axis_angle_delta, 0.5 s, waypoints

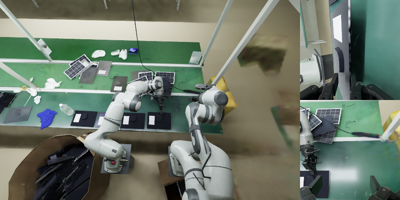R 347 -347 409, 47 -1 -88, -1 -100 0, 88. L 392 -112 42, -85 -11 -52, 52 0 -85, 28. Camera -132 -33 1265, 47 3 -88, 5 -100 -1

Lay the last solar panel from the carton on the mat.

left position: 3.5 0.2 1.7; rotation: 0.00 -1.00 0.01 8.8; gripper: 4.0
